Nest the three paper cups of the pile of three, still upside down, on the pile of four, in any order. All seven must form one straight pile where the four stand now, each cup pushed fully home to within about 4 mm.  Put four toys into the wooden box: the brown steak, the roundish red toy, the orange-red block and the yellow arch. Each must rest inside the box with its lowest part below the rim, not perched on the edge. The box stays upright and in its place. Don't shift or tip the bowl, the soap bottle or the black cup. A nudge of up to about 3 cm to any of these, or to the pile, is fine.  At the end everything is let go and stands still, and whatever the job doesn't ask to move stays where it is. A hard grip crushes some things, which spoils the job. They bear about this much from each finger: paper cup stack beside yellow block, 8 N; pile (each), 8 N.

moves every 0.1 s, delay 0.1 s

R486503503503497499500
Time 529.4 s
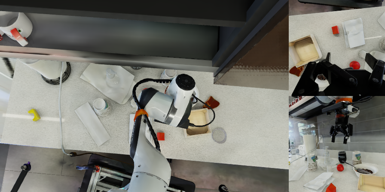C579 R523808290486597481403491523088e491713193

R473507505507494498500
R460510508511492497500
R452511506513490497500
R449509503514490497500
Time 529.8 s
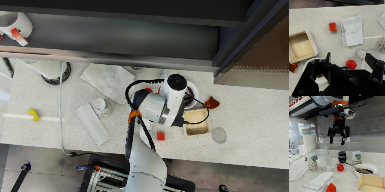C579 R517810293489598485402492517088e490713192

R450508501515491498500
R451508501515492498500
R452509501515492498500
R453509502515492499500
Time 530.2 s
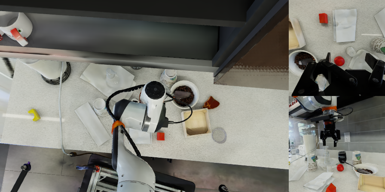C579 R500814296493600498400493503088e488713184

R453509502515492499500
R454509503515492500500
R454509503515492500500
R454509503515492500500
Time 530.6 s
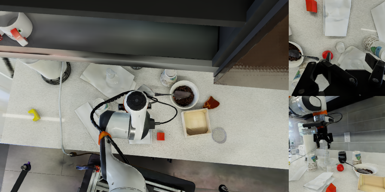C579 R487817298494599509400495493088e487714179

R454509503515491500500
R454508503515491501500
R454508503514491502500
R455508504514491502500
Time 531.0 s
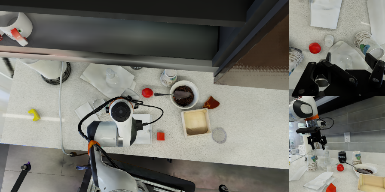C579 R472821301493597521402496482088e487714176

R456508505514490502500
R459508505513491502500
R464509505511491502500
R470509506510492502500
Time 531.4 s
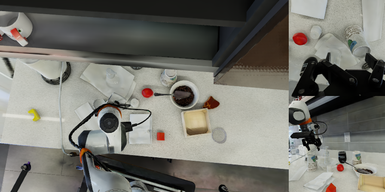C579 R458823302488594533404498473088e487714177

R481507505507495501500
R485506505505496501500
R487504505505496501500
R486503504505496501500
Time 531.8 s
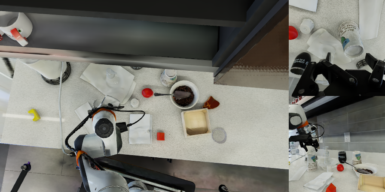C579 R451825304486591539405498468088e487714179

R487504503505496501500
R488504503504496501500
R490504503504497501500
R491503503504497501500
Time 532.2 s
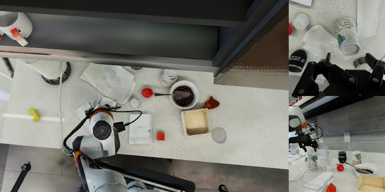C579 R448826304483590541406499465088e487713182

R491503503504497501500
R493502502503498500500
R496502501
hold
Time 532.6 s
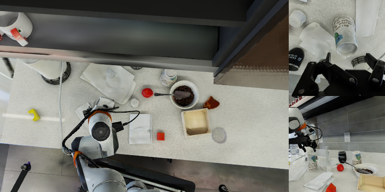C579 R445827305482588543407499463088e487713183

hold
R501500502
R501500502
hold
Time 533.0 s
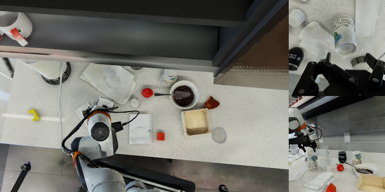C579 R444827305482588543407499463088e487713184

hold
R502500500
R502500501
hold
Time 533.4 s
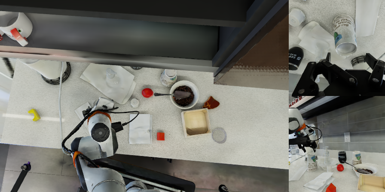C579 R444827305482588544407499463088e487713184

hold
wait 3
R500503500
R500506500
R500506500
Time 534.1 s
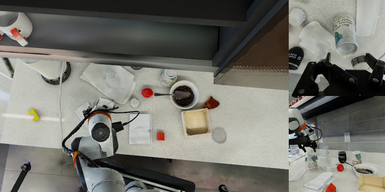C579 R445827305482588544407500463088e486713184

R499508499
R499509499
R498508499
R498509499
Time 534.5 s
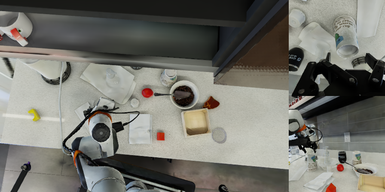C579 R445829305482588544407500463088e486713186

R498509499
R498507499
R497508499
R497509499
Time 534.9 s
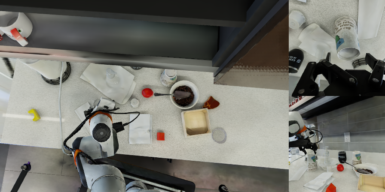C579 R445831305483588544407500463088e485713188

R497508499
R496509498
R496509498
R496507498
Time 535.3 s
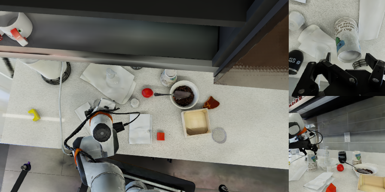C579 R446833306483588544407500463088e485713190

R497505498
R497503499
R497501499500499501476
R497501499500499501476
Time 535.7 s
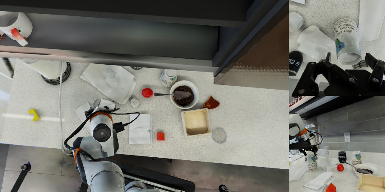C579 R445835305483588544407500463084e485713192

R497501499500499501479
R498501499499499501490
hold
hold
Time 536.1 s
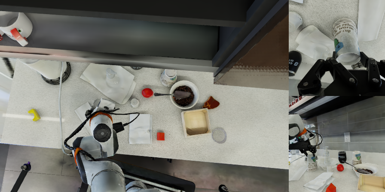C579 R445835305481588544407499462063e485713192

hold
hold
hold
hold
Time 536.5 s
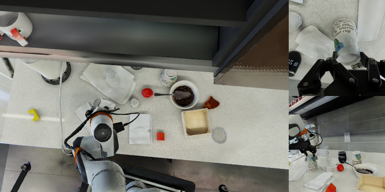C579 R445835305481588544407499462063e486713193

hold
R500502500
R500505500
R500506500
R500507500
R500507501
R499506502
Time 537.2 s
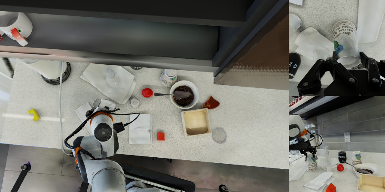C579 R445837305481588543407499462063e486713194

R499506502
R500506502
R500506502
R500506502
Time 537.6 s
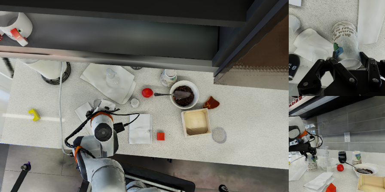C579 R445839305481589542408498462063e485713196

R500506502
R500507502
R500508501
R501509501
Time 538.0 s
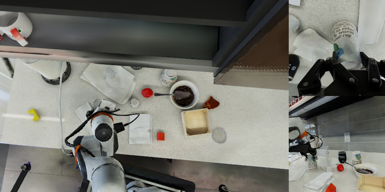C579 R444840305481588543407498462063e485713197

R501511500
R500500500
R500500500500500500500
hold
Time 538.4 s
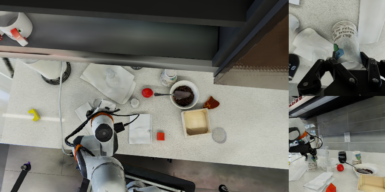C579 R444840305480588544408498462064e486713198

hold
hold
R500493500
R500486500
R500478500
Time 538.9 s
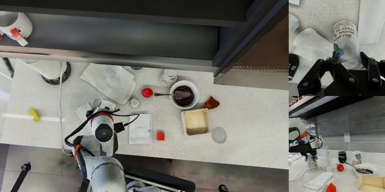C579 R444840305480588544408498462064e486713197

R500471500
R501459499
R502450498
R502443497
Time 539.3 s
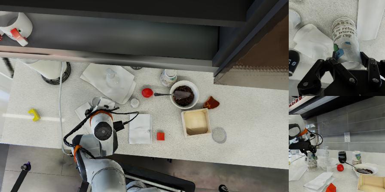C579 R444833306480588543408498461064e486713192

R503439496
R504440495
R505442495
R505457496500503499500
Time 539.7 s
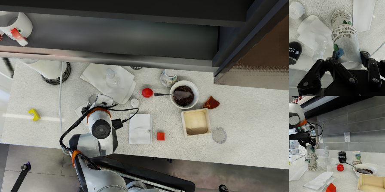C579 R443815306478587543409497460064e489714178

R506472496500503498500
R506486497500503498500
R506495498500503498500
R505498498500503498500
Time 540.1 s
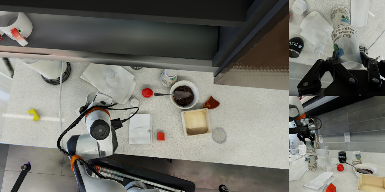C579 R443809306478587544409497460064e490715172

R505498499500503498500
R505498499500503498500
R505498499500503498500
R504498498500502498500
R503498498
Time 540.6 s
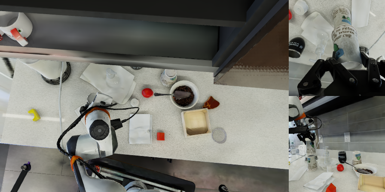C579 R444809306479587544408498461064e490715172

R502498498
R501498499
hold
hold
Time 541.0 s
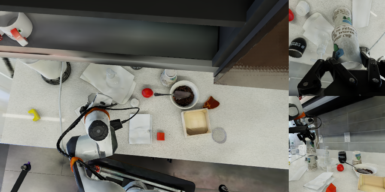C579 R444808306480588544408499462064e489716171

hold
hold
R513501506500503500500
R526500512500506500500
R538499518500508500500
